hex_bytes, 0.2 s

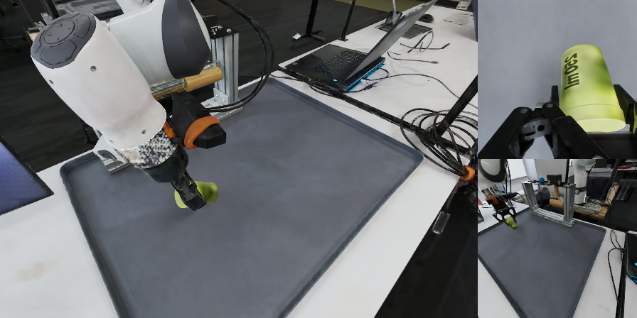R -89 409 291, 25 96 16, 53 0 -85, 57. Camera 487, 1 72 69, 100 -1 0

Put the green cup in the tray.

9507C58A880491F7CACE2
